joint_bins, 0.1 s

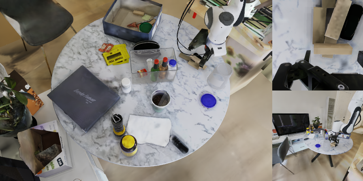R joints -20 28 24 -143 -51 166 -51, 418 98 49, 0 0 -100, -98 -19 0, 88. Camera 1200 360 1094, -30 -33 -89, -74 67 0

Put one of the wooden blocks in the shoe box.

128 128 128 128 128 128 128 255
